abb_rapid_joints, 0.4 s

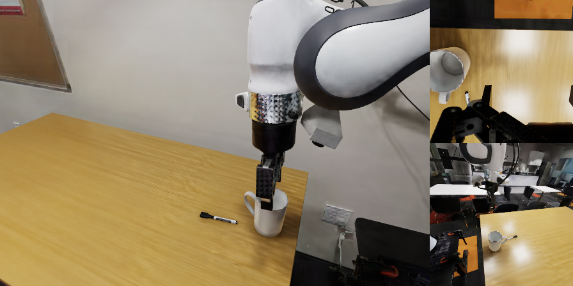R joints -2 -10 1 -131 4 116 -1, 460 6 267, -10 6 -99, 5 100 6, 88. Camera 442 378 610, 30 -80 -53, -94 -34 -1
MoveAbsJ [-1.5,-9.9,0.6,-131.1,3.7,115.6,-1.0], vmax, fine, tool0;
g_MoveTo 88.5;

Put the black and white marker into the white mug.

MoveAbsJ [-2.8,3.8,-0.7,-119.7,1.8,114.1,-4.4], vmax, fine, tool0;
